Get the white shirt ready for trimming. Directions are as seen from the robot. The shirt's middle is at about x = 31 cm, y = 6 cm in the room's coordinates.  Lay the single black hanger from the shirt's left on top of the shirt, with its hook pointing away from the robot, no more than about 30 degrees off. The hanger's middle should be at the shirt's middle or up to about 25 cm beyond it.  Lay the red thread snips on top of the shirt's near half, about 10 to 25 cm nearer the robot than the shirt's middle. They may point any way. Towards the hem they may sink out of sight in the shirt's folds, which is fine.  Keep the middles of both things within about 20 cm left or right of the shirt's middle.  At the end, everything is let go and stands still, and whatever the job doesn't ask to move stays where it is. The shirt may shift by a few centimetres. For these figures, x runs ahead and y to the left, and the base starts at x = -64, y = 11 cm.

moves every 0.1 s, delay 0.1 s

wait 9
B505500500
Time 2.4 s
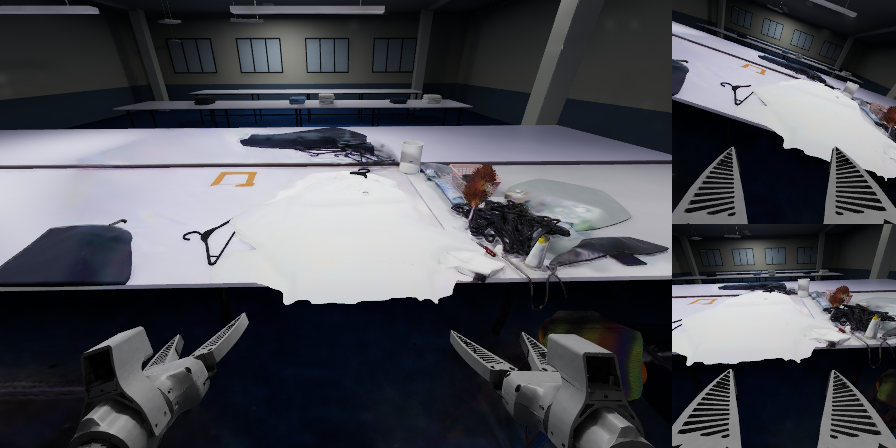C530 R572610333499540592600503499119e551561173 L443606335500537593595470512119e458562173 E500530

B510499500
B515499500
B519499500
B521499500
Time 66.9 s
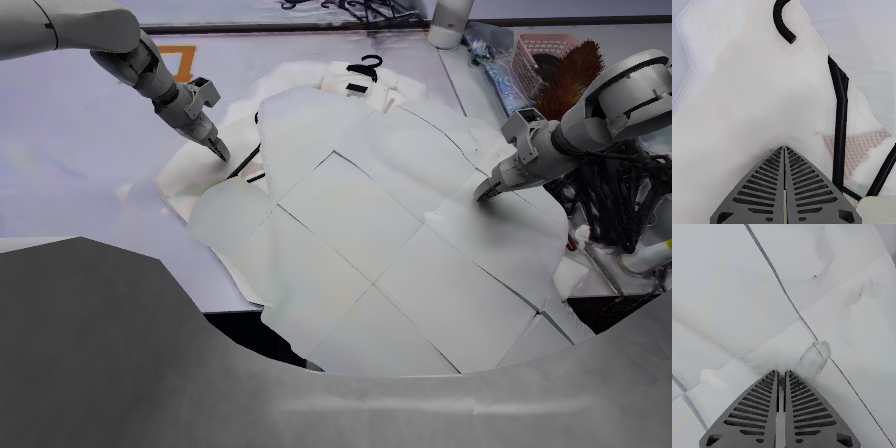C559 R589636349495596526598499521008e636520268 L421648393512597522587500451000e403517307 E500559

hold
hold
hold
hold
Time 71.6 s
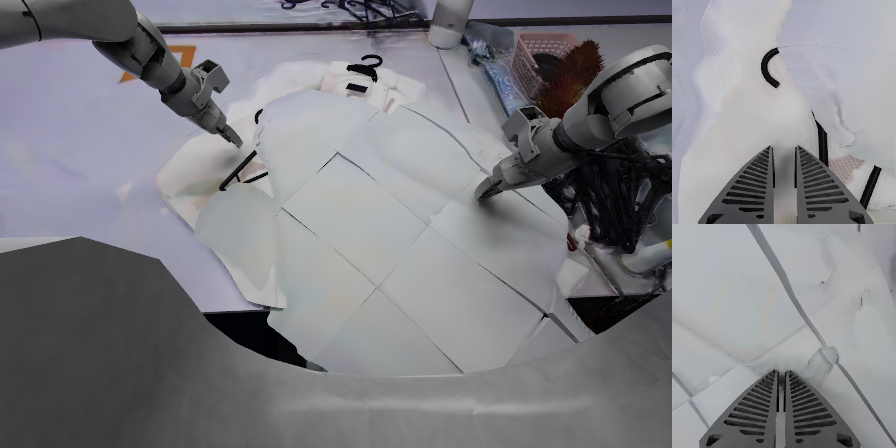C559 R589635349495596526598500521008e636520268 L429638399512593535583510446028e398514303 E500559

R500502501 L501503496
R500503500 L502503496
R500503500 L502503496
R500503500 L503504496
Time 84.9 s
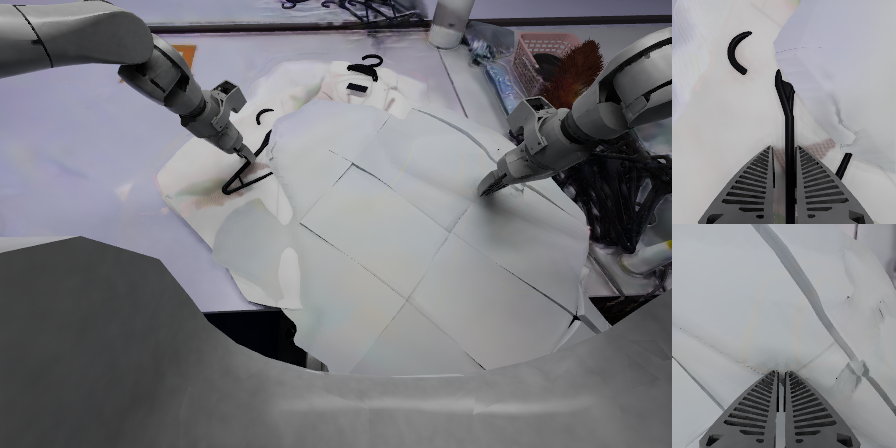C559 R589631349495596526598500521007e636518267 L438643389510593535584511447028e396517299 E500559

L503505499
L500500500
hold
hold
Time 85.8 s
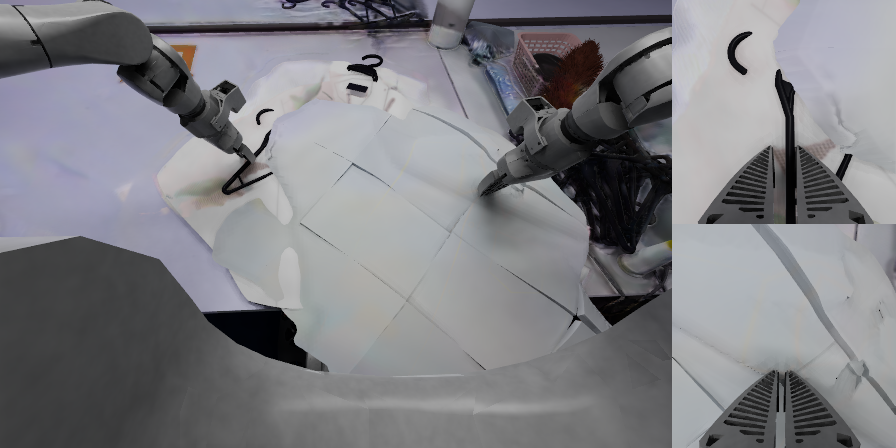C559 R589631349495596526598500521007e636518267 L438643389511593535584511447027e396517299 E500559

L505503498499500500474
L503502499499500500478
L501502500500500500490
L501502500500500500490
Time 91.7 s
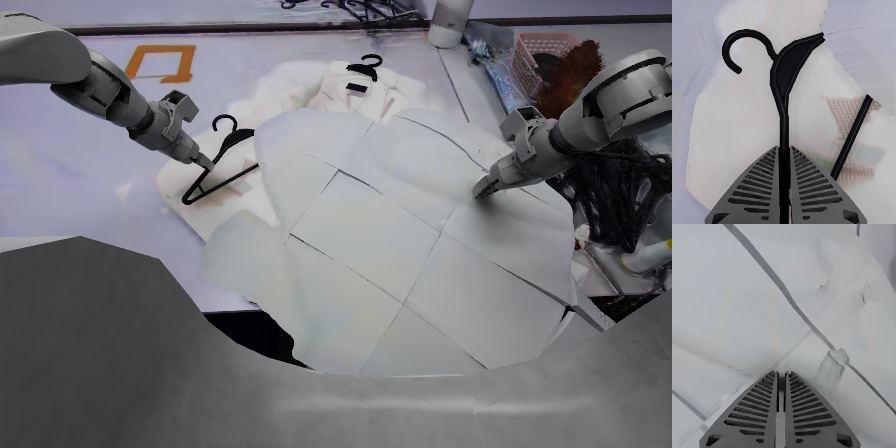C559 R589636351495596528598499521007e636518269 L412644381506593535590511457011e387516286 E500559

hold
hold
R499501499
hold
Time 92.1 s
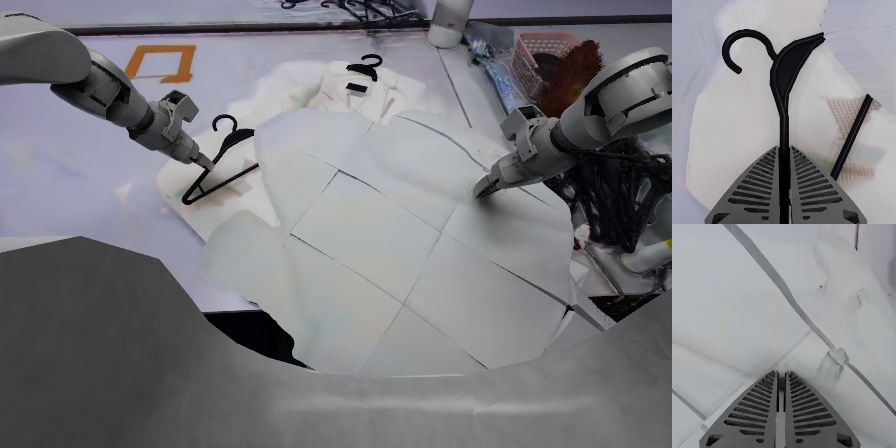C559 R589636351495596528598499521007e636518269 L412644381506593535590511457011e387516286 E500559

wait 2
R499503500
R499504500
R500505500
R500505499
R500505498
R500506498
R500507498
R500507498
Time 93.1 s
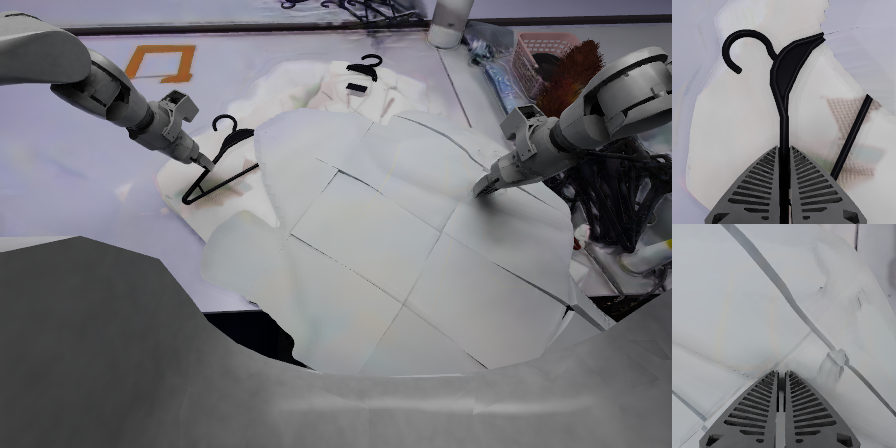C559 R589636351495596528598499521007e636518269 L412644381506593535590511457011e387516286 E500559

R500506498
R500506498
R500506497
R500505497
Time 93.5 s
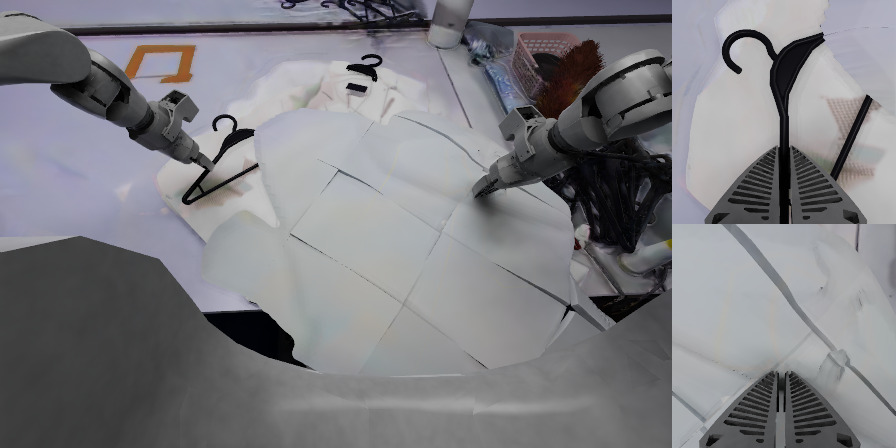C559 R588636352495596528598499521007e635518269 L412644381506593535590511457011e387516286 E500559

R501504498
R501503498
R500502497
R501502497
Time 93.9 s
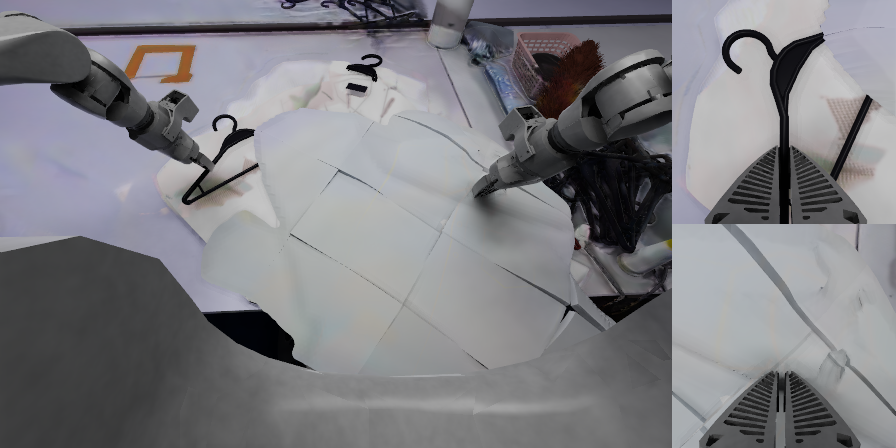C559 R588636352495596528598499521007e635518269 L412644381506593535590511457011e387516286 E500559

R501501498
R501500498 L496501500500499500490
R501499498 L492501499500498500490
R501499498 L484502498500496500490
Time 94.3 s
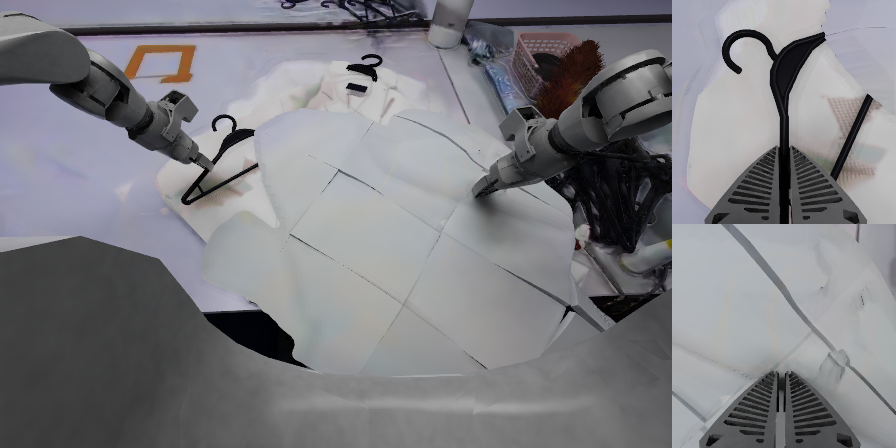C559 R588636351495596528598499521007e636518269 L411644381506593535590511458011e387516286 E500559

L478502498500494499490
L473501497500492500490
L472501496500492500490
R500501500 L471502496500492500490
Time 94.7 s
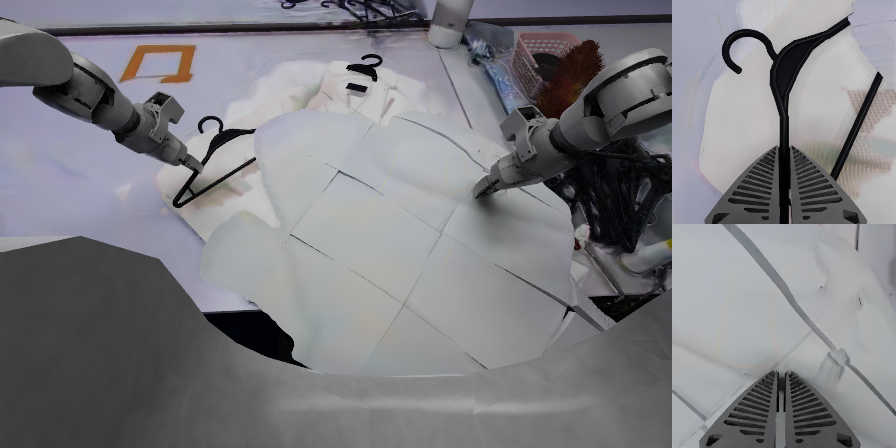C559 R589636351495596528598499521007e636518269 L403644379503593536593510465011e386516283 E500559

L471502496500492500490
R500502500 L471502496500492500490
R500503500 L470501496501492501490
R500503501 L470501497501492501490
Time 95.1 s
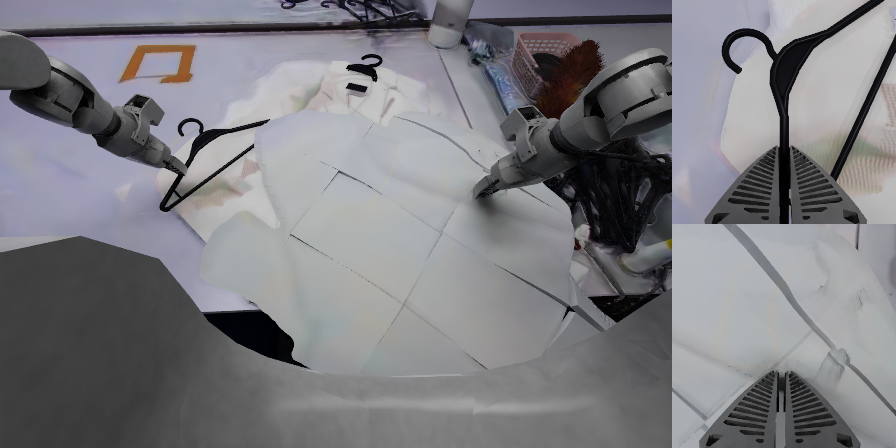C559 R589636351495596527598499521007e636518269 L392645377500593536596510475011e385516280 E500559

R500503501 L471502496500493500490
R500503501 L476502497500494500490
R500504500 L481501498500495500490
R499505500 L487501499500496500490
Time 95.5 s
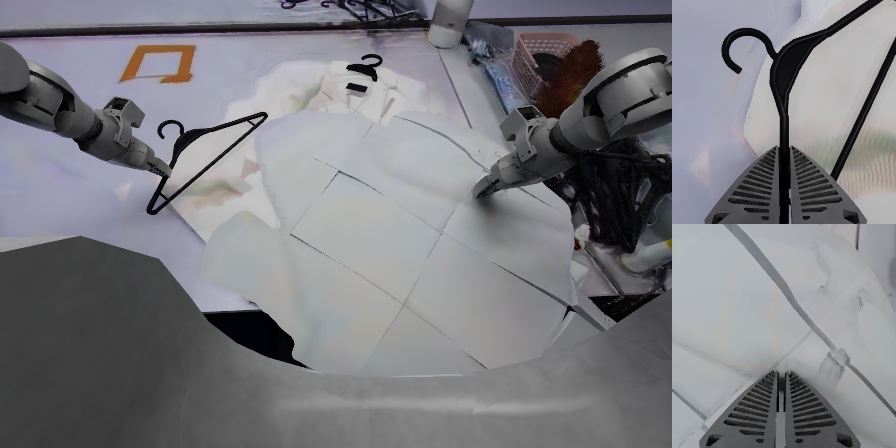C559 R589636351495596528598499521007e636518269 L382645375496593536598510484011e384515278 E500559

R500505500 L491501500
R500505499 L496501501
R501505499 L498501501
R501504499
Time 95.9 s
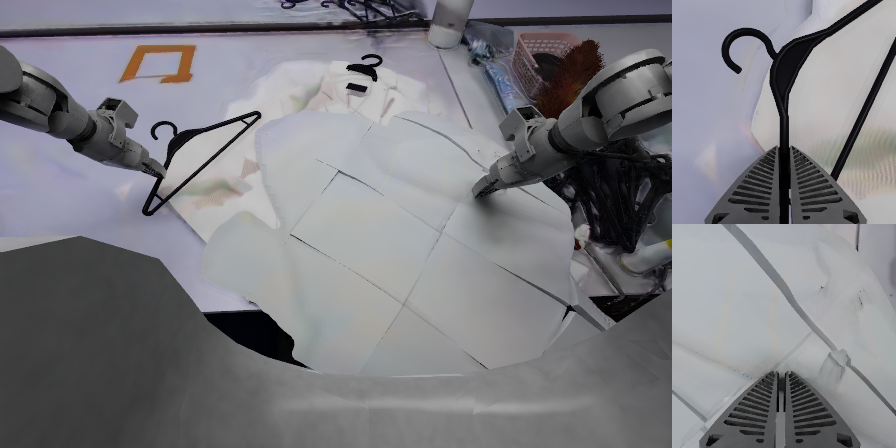C559 R588636351495596528598499521007e636518269 L380645375495593536599510486011e384515278 E500559

R501503499
R501503499
R501502499
R501502499
R501501499
hold
R501500499
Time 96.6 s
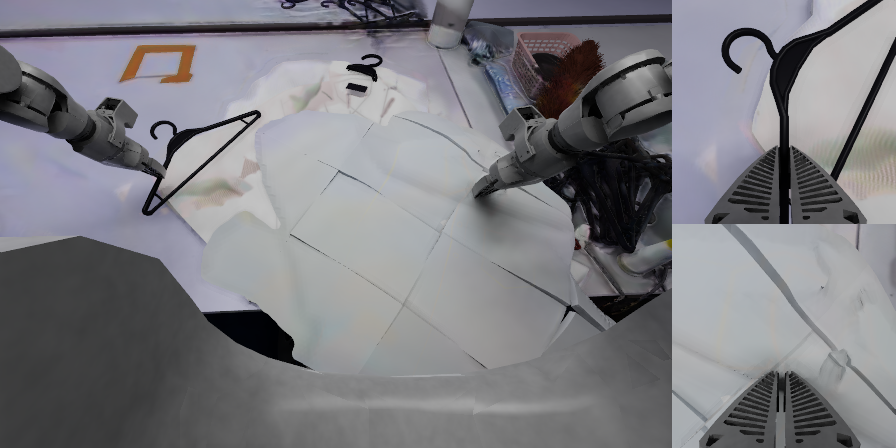C559 R588636351495596528598499521007e636518269 L379645375495593536599510486011e384515278 E500559

R501499499
R501498499
R501497499
R501497500
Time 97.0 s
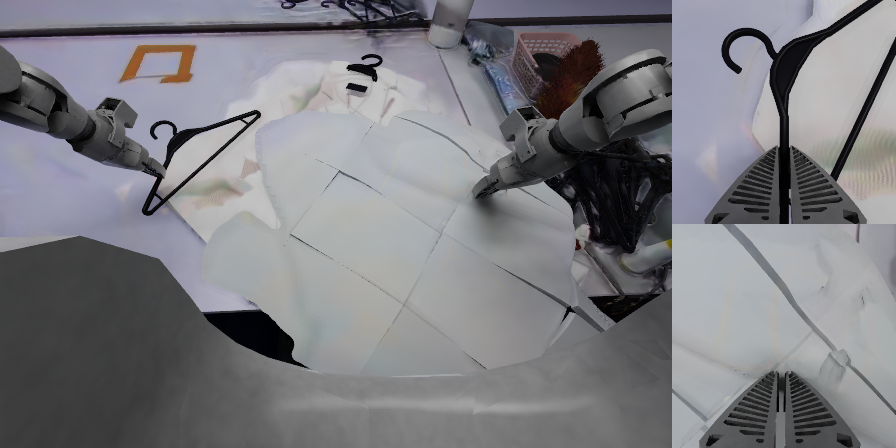C559 R589636351495596527598499521007e636518269 L379645375495593536599510486011e384515278 E500559

R500498501
R500500502
R500500502
R500501502 L494500495499497500490
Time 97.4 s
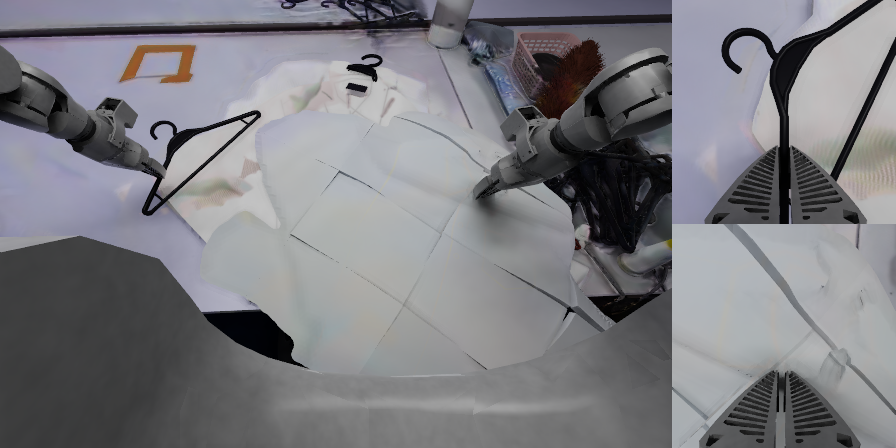C559 R589636350495596527598499521007e636518269 L379645375495593536599510486011e384515277 E500560

R500501502 L487500488499495500490
R500502502 L472500473497490499490
R500503501 L461501463494486498490
R500504501 L470499474498490500490
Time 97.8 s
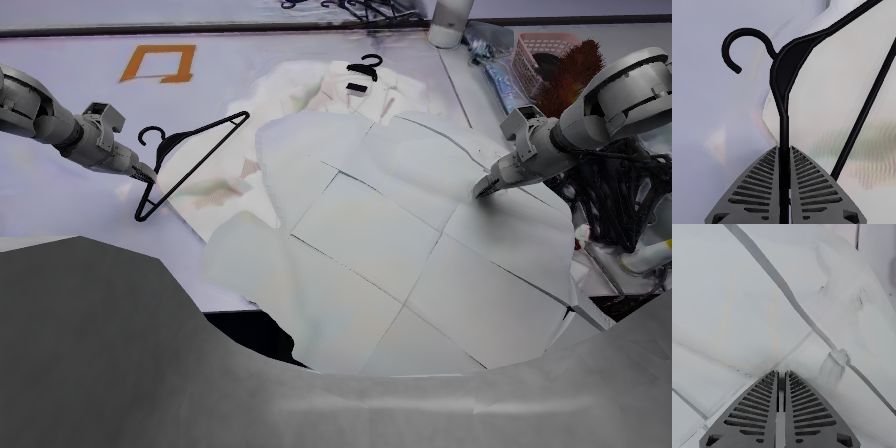C559 R589636351495596528598499521007e636518269 L372645367493594532600508496011e383514275 E500560

R500504500 L470494477500490500490e500472496
R501505499 L462480483504486499490e500469489
R501505499 L445474476504480498490e499470484
R501505499 L434475464503476498490e499474481
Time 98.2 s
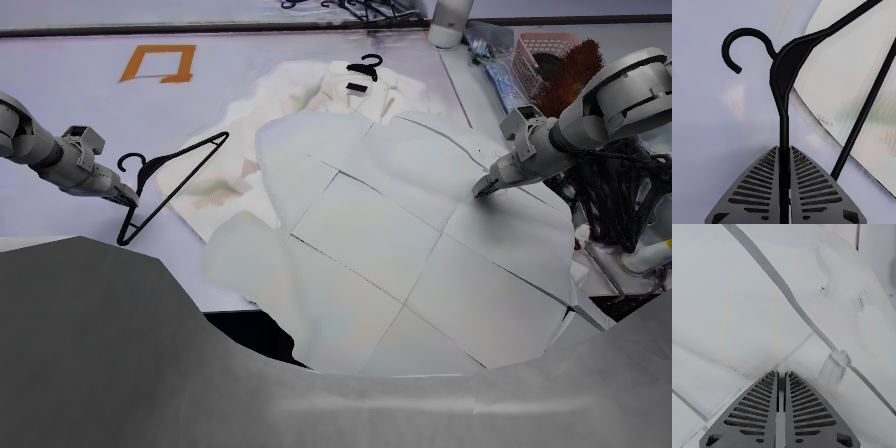C559 R588636351495596528598499521007e636518269 L363650353491597524599508506011e383510274 E500560

R501505499 L427478457502473498490e499481484
R501505499 L423480454501471498490e500488488
R501504499 L430492462502477499490e500498496
R501503499 L449507473503487500490
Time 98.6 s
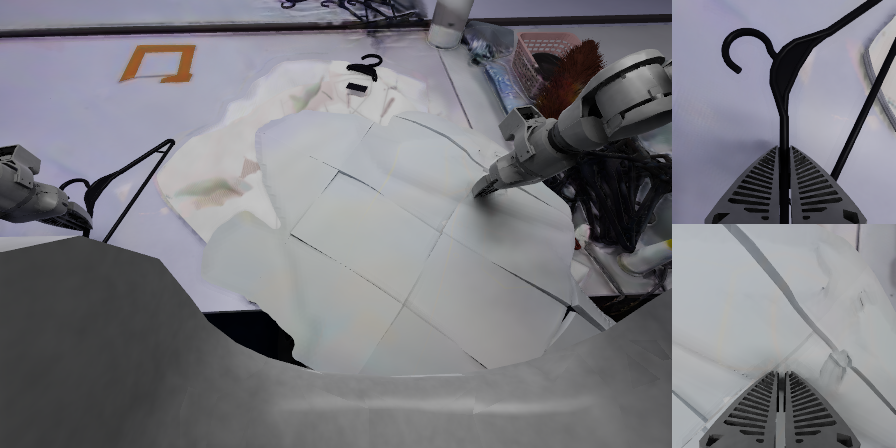C560 R590636354495596528598499521007e637518272 L341648338487598517594506534011e384506274 E500560

R501502499 L468523475501493500490
R502502499 L475528474499495500490
R502501499 L484521482
R501500499 L488516484497499501490
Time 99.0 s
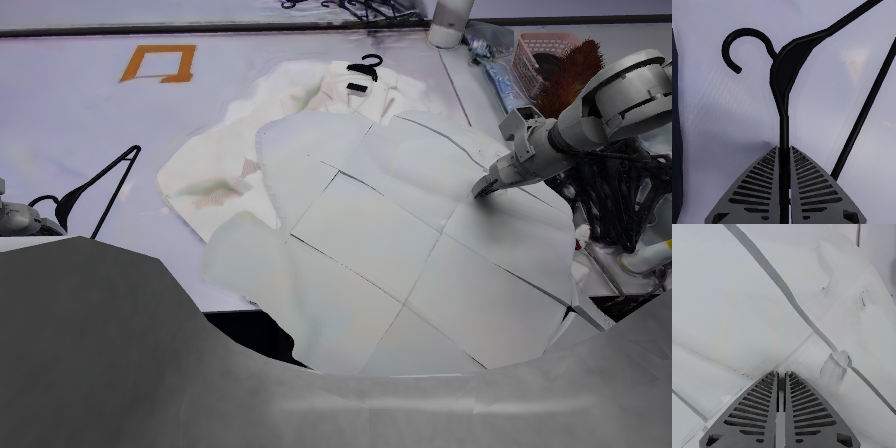C559 R588636351495596528598499521007e636518269 L327654326486597518590505544011e383510273 E500560

R502500499 L495508494e499508501
R502499499 L498503499e498505497
R501498499 L500506488
R501498500 L501503493
